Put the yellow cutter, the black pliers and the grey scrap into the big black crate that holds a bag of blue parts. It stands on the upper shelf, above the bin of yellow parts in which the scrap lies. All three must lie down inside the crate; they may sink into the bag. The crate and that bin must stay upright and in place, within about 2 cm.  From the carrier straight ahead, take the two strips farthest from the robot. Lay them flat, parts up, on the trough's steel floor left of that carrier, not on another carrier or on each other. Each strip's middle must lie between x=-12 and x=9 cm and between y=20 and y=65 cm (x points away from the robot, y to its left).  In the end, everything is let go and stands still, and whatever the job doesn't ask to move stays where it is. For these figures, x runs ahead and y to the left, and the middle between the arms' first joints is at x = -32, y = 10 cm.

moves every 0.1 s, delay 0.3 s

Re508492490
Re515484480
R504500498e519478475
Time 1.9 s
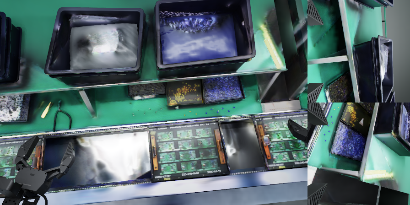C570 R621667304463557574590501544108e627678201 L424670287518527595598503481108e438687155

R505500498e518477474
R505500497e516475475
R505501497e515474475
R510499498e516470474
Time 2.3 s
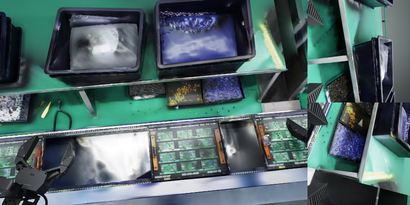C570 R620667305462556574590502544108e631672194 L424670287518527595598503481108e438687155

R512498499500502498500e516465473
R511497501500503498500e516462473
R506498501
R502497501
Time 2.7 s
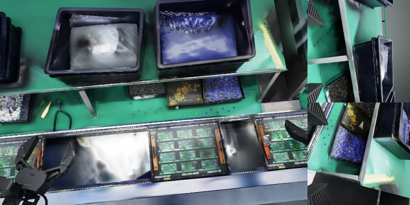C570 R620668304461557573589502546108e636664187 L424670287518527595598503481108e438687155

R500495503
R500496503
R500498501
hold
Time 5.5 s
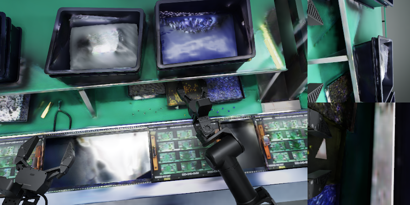C570 R537704356482520596598498519067e592694217 L424670287518527595598503481108e438687155

R497501504
R498499500
hold
hold
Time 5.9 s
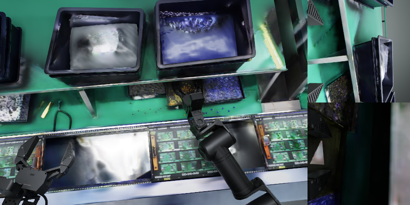C570 R535707361482519596598498519067e590693223 L424670287518527595598503481108e438687155

R498502502
R498505505
R498506505
R498504503
R498502502e506497507
R498500501e507497506
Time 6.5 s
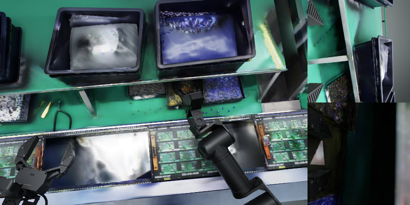C570 R535708362482519596598498519067e590693224 L424670287518527595598503481108e438687155

hold
hold
hold
hold
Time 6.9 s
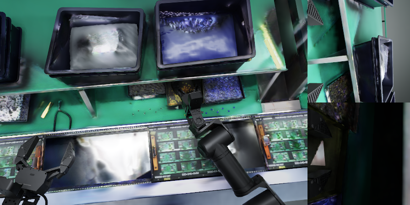C570 R534709363482519596598498519067e591692226 L424670287518527595598503481108e438687155

R500500501500501500493
R500501502500501500493
R499501501500500500482
R500501500500500500485e503498503
R500501500500500500489
R500502500500500500495
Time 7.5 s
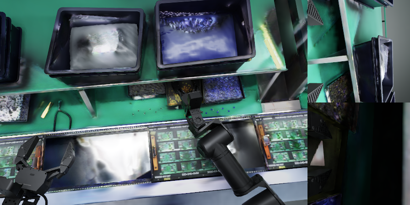C570 R534709363482519597598498518059e591692226 L424670287518527595598503481108e438687155

R500502500500500500495
R500502500499500500495
R501502500499500500505
hold
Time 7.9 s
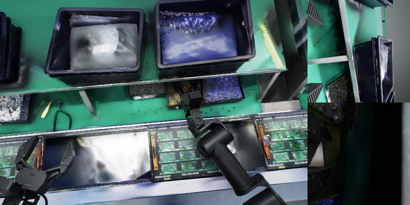C570 R534708363482518597598498518053e591692227 L424670287518527595598503481108e438687155

hold
hold
hold
hold
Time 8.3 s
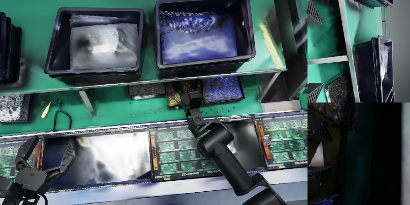C570 R534708363482519597598498518053e591692227 L424670287518527595598503481108e438687155

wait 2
R500499500
R500497500
R502489496
R504481492
R509476474501496499500e531495485
R514478458500493497500e546492472
R519479443499490495500
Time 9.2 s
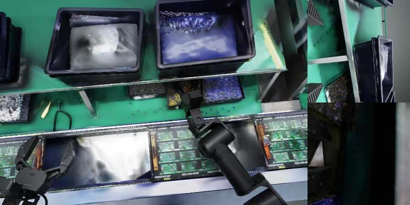C570 R535705362482520596598498518053e596691225 L424670287518527595598503481108e438687155

R520477435499489496500
R522472434499488495500
R522469436498488495500
R523453452497490495500e548457470
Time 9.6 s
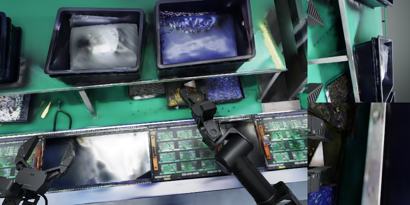C570 R542697341471522593595494531053e614685214 L424670287518527595598503481108e438687155

R523442465496491495500e537459483
R522427483497493495500
R522424495498495494500
R522417503500496494500
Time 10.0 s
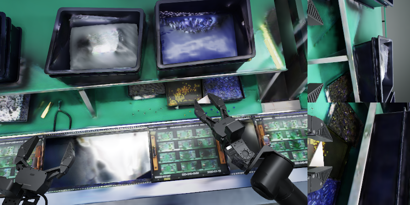C570 R551681321458530586589492546052e634670205 L424670287518527595598503481108e438687155

R522415504500496495500
R523416505499496495500
R523417506499497495500
R518426523497497494500
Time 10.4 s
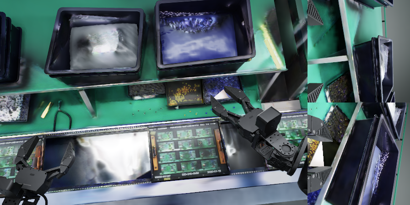C570 R558654318453540579584491554052e643651213 L424670287518527595598503481108e438687155

R511435538495497493500
R503465557494499492500
R494490568493500492500
R490514571491500491500
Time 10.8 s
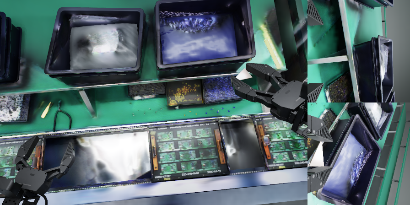C570 R563626326451548573579489560052e646617224 L424670287518527595598503481108e438687155

R488517572491500492500
R487530560489501492500
R488542550487501491500
R491556530486501491500
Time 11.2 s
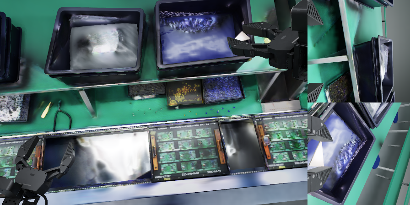C570 R559624353456559567577487562052e631582236 L424670287518527595598503481108e438687155

R494562516486502491500
R495556506488502493500
R496545505491501494500
R498532503495501497500
